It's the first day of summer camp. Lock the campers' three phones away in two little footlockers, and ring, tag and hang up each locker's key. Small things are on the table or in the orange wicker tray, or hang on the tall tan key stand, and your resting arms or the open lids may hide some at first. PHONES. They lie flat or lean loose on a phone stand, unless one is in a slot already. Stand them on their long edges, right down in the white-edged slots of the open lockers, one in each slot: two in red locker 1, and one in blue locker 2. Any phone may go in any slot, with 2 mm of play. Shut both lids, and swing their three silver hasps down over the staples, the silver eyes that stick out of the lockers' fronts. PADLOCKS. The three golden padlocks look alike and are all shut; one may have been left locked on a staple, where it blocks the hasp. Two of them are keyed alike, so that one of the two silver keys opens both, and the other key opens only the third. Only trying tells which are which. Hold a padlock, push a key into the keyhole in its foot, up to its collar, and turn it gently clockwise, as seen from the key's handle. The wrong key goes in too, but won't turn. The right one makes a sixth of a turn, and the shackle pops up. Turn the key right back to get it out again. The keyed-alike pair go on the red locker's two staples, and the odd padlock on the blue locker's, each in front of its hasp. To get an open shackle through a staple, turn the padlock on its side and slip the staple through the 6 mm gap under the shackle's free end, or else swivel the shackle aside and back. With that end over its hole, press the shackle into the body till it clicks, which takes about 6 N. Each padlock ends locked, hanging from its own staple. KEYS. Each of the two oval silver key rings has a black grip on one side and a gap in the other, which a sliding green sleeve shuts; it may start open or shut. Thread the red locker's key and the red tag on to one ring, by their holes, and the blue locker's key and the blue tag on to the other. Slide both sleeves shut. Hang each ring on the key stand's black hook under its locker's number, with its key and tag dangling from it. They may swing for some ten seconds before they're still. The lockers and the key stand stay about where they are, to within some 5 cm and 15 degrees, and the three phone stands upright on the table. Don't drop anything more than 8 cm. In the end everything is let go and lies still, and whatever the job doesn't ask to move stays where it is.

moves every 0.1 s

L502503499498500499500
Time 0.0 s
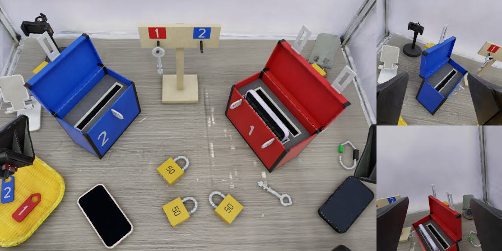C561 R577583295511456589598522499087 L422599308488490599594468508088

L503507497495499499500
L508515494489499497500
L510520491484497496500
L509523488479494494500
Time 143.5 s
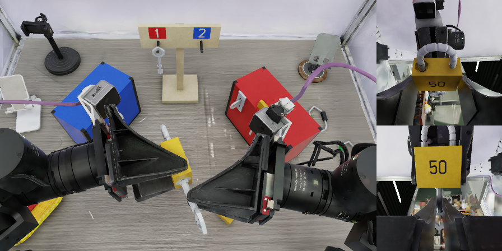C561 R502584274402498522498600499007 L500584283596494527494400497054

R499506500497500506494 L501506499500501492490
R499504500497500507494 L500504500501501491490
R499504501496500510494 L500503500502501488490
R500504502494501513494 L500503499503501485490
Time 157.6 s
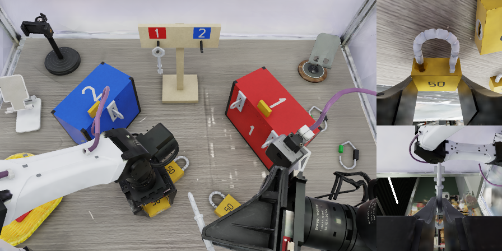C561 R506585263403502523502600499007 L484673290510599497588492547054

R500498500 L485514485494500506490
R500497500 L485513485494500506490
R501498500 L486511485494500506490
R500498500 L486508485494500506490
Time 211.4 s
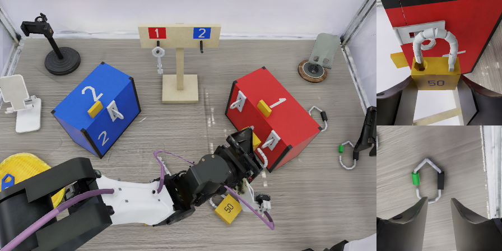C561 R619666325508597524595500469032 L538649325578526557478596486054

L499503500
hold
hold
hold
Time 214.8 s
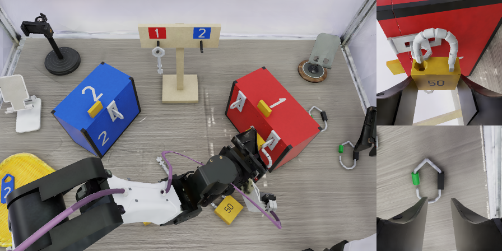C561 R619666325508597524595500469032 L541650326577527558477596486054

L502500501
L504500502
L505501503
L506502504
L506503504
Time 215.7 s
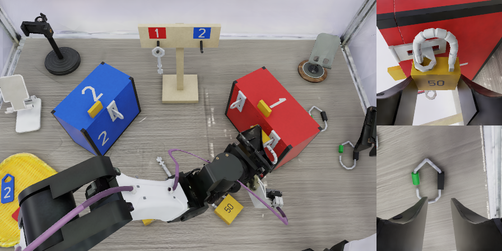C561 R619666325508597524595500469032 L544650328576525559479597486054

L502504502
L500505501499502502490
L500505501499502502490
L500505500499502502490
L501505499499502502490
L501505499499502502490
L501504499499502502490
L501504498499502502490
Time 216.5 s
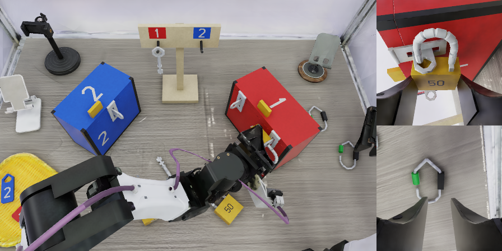C561 R619666325508597524595500469032 L545650328576525559479597486054

L501504498
L501503498
L501502498
hold
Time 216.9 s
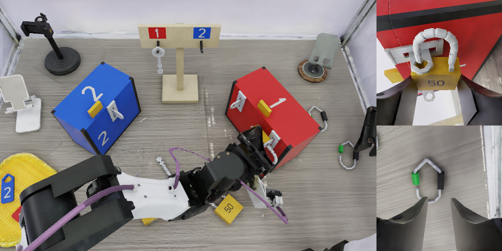C561 R619666325508597524595500469032 L545651328577527558478596486054

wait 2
L498500503
L497500504
L495500506500498500490
L495500507
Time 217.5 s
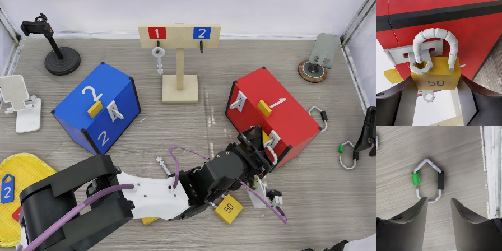C561 R619666325508597524595500469032 L545651328577527558477596485054

L494500507
L493499510
L491498512
L491498512501498500490
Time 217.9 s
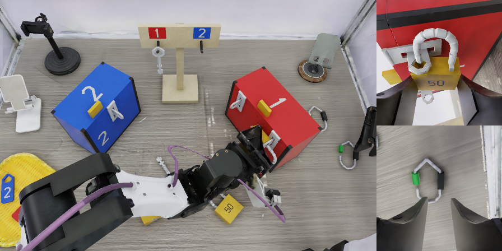C561 R619666325508597524595500469032 L545652329578527556477596485054

L490498513501499500490
L491498512
L492497510
L493497507
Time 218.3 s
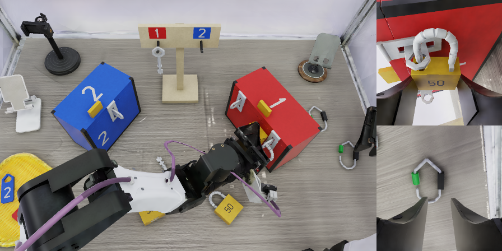C561 R619666325508597524595500469032 L544652331579528555477596485054

L493497505
L493497505
L493497505
L493497505
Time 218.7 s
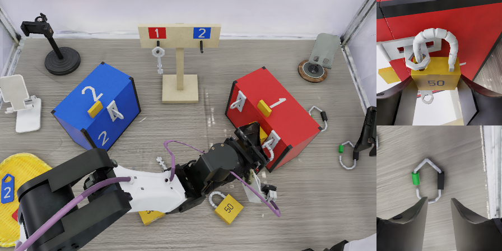C561 R619666325508597524595500469032 L544652331579528555477596485054

L493497505
L494498504
L496497502
L498496501
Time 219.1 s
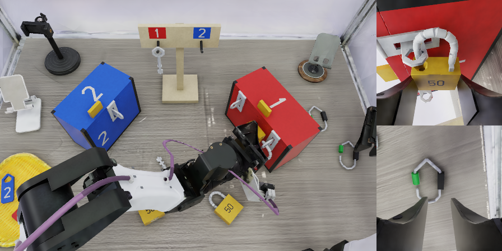C561 R619666325508597524595500469032 L543652332578528556476596485054

L499496500
L499496500
L499497500
L500497500
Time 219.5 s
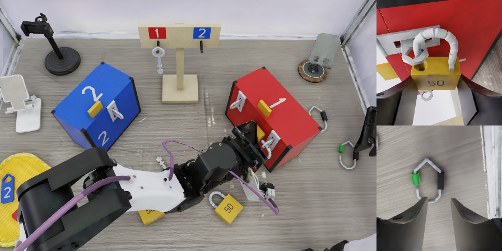C561 R619666325508597524595500469032 L542652332578527557477596485054

L500497499
L500497499
L501497499
L501497499
L501498499
L501498499
L501498499
L501498499
L501498499
hold
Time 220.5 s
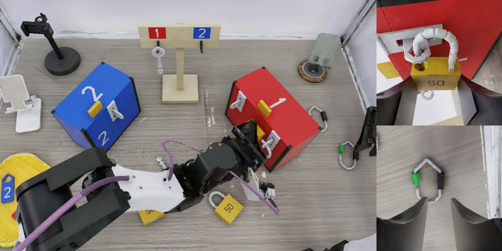C561 R619666325508597524595500469032 L542651332578527557477596486054

hold
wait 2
L499502502497500498490
L498503504494499497490
L496506507490497494490
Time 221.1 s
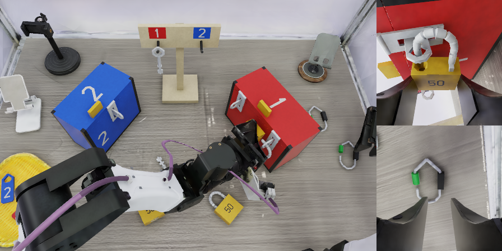C561 R619666325508597524595500469032 L542651332578527557478596484054

L493507510486496492490
L494510509482494489490
L496511505479494487490
L499512500476494485490
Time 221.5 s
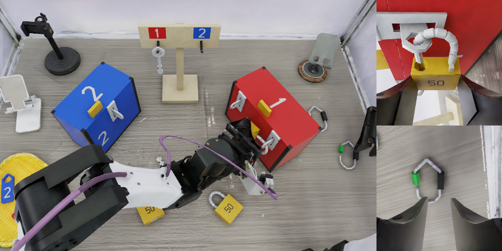C561 R619666325508597524595500469032 L540654334576528558487595470054

L501512497475494484490
L501513496474494484490
L502512496473494484490
L503511495473494483490
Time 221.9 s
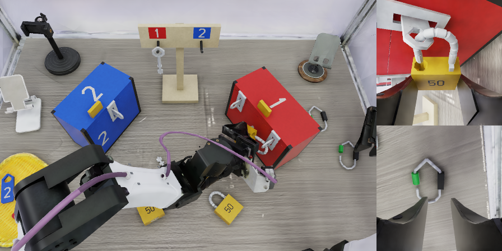C561 R619666325508597524595500469032 L539657333576531557500588452054

L504510494473493483490
L504509493473493483490
L505508492473493483490
L505508492473493483490
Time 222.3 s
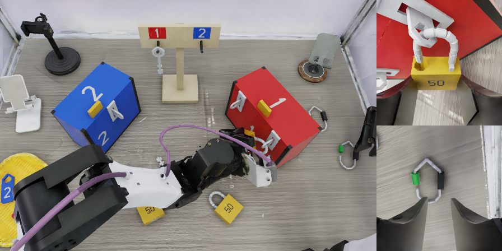C561 R619666325508597524595500469032 L540661330577533555518572432054

L506508491473493483490
L507508490473493483490
L508507489473493483490
L509506487473493483490
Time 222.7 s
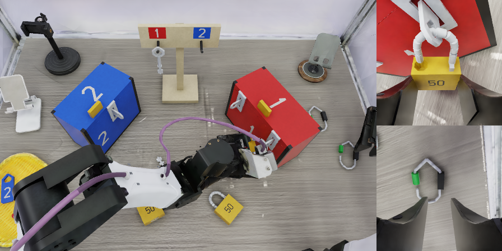C561 R619666325508597524595500469032 L540663328578534553532551420054

L510505486473493483490
L511504485473493484490
L511504485474493484490
L509503489480495488490
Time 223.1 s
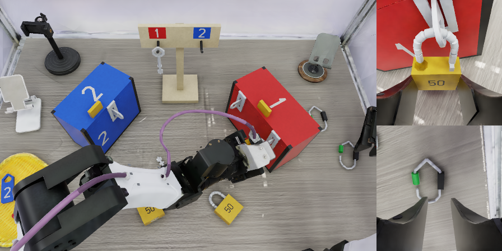C561 R619666325508597524595500469032 L542665325578535552544528415054

L509501490482495489490
L508501490483496489490
L509502490482496489490
L508500491484497491490
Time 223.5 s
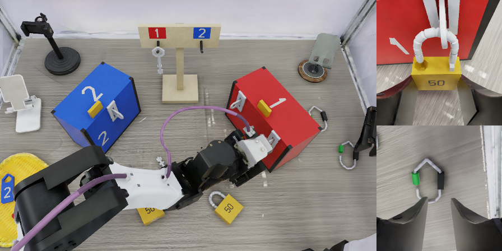C561 R619666325508597524595500469032 L543665322579535550550511414054

L508498492487498492490
L507496495491498494490
L507494497493499496490
L506494498495500497490
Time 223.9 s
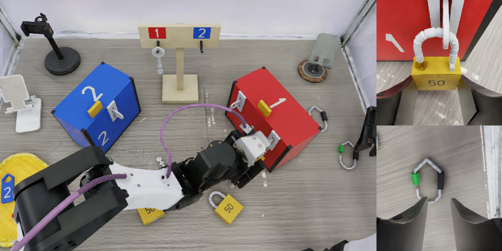C561 R619666325508597524595500469032 L544665321579535550552503415054

L506494499497500498490
L506494499
L506494500
L506494500
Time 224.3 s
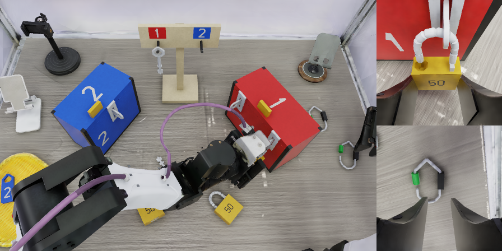C561 R619666325508597524595500469032 L544665321579535549552502415054

L506494500
L506494500
L505495499
L504497499
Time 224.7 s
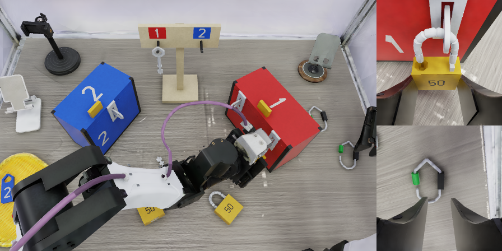C561 R619666325508597524595500469032 L544665321579536549553500415054

L503496499
L503496499
L503496499
L503496499
L503496500
L503496499
L503496499
L503496499
L503496500
L503497500
L502497499
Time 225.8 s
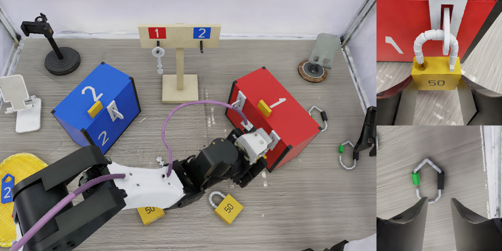C561 R619666325508597524595500469032 L545665321579536549553500415054

L502498499
L502498499
L501498500
L501498500
L501498500
L502496500
L502494501
L502491501
L503489501
L504484502
L504480502
L504475502
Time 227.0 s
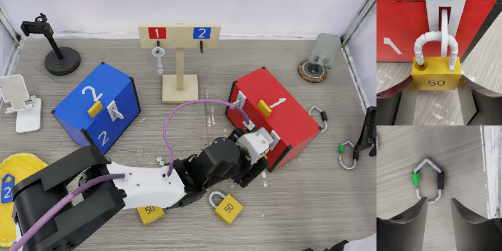C561 R619666325508597524595500469032 L545664321579538548552500415054

L504470503
L505468503501500497490
L505467503502500496490
L505468503503500495490
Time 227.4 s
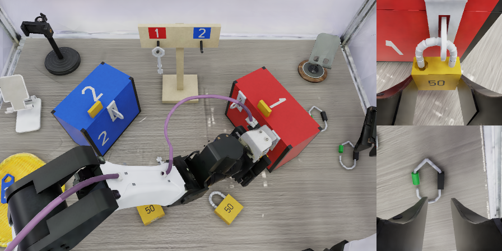C561 R619666325508597524595500469032 L545663321578540548552500415054

L505470503503500495490
L506471504503500494490
L506471504503500494490
L507471505504500494490
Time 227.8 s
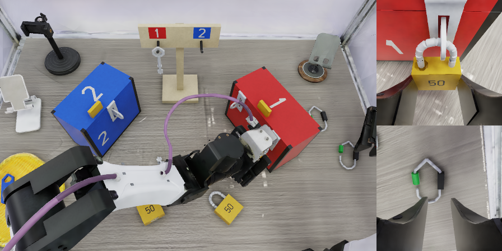C561 R619666325508597524595500469032 L544662321578541547552500415054

L507471504504500493490
L507473505504500493490
L505479504503500495490
L506480504503500494490
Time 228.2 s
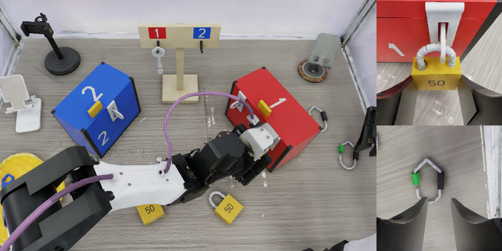C561 R619666325508597524595500469032 L545661321578541547552500415054

L506480504503500494490
L505486504503500494490
L504491503503500494490
L503497502503500494490
L502502502503500494490
L501507502503500495490
L501510501503500495490
L501512501503500495490
L501512501503500495490
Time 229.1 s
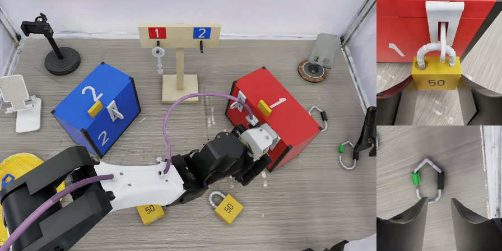C561 R619666325508597524595500469032 L545661321578540548552500415054

L500515501503500496490
L500518501502500496490
L500521501502500496490
L499523500502500497490
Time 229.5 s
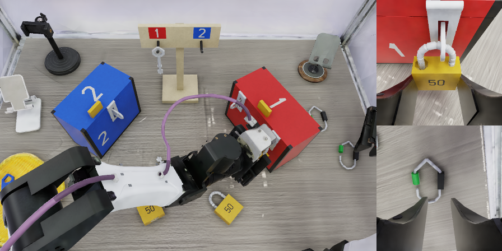C561 R619666325508597524595500469032 L545661321579537548552500415054

L499523500
L499523500
L499523500
L498523500
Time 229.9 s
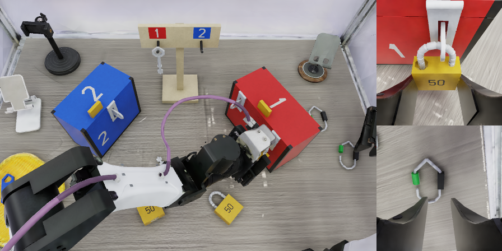C561 R619666325508597524595500469032 L545661321580536548552500415054

L498523500
L498523500
L498522499
L498521499
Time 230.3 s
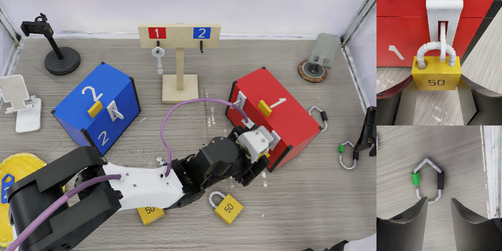C561 R619666325508597524595500469032 L546661321581532549552499415054

L496520499
L495519498498499504490
L494517498498499504490
L493516498497499505490
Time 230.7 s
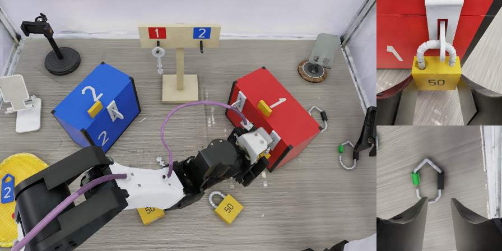C561 R619666325508597524595500469032 L546662321582530549552499414054

L493516498497499505490
L493516498497499506490
L493515498497499506490
L493515498497499505490
L493515498497499505490
L494514499497499505490
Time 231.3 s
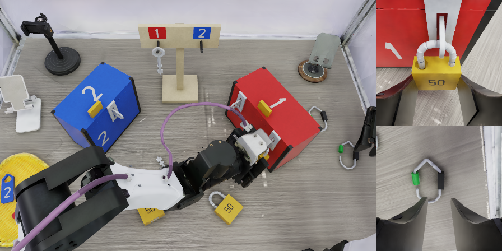C561 R619666325508597524595500469032 L546663321582531549552499414054

L495511499498499504490
L496510500498499504490
L496510500498499504490
L496509500498499504490
L496509499498499504490
L496509499498499504490
L497509499498500503490
L497509499498500503522
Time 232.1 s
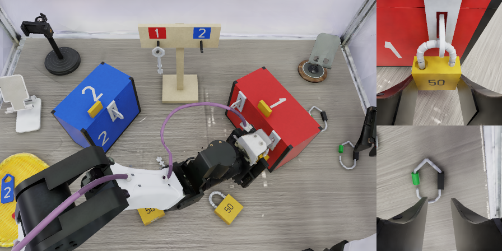C561 R619666325508597524595500469032 L546663321582531549552499414054

L497509499498500503522
L497508499498500503521
L501498501
L505487503503500495500
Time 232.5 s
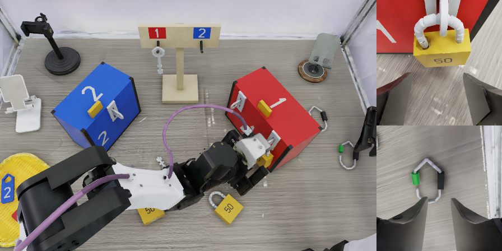C561 R619666325508597524595500469032 L543670319579540547552499414074

L506484504504500494500
L506484504504500494500
L506484504503500494500
L505486503503500495500
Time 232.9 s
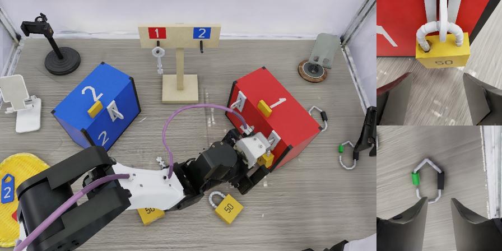C561 R619666325508597524595500469032 L544668320580537548552499414074

L504489502502500496500
L502492501
L501495501
L500497501
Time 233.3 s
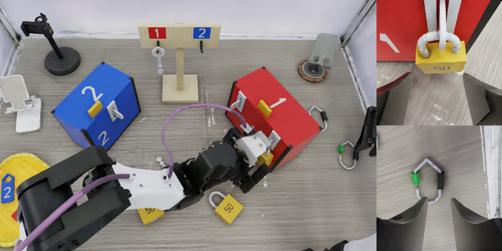C561 R619666325508597524595500469032 L545666320581534548552499414074

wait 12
L496498498
L493497496
L485494490
L478494486
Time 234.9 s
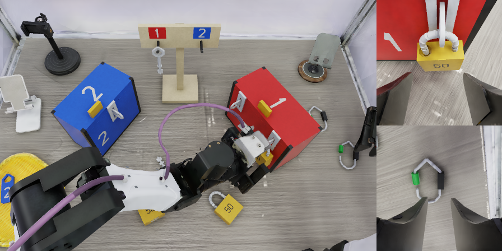C561 R619666325508597524595500469032 L543664319581534548552499414074

L473494484498499501500
L472493484497497501500
L473496485493493502500
L472501486488489504500
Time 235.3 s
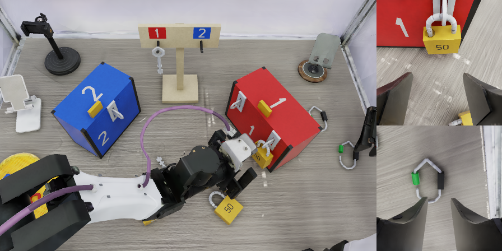C561 R619666325508597524595500469032 L535659315579535550554497416074

L472507486483486505500
L470513486479483507500
L467518486477482509500
L466520485476481510500
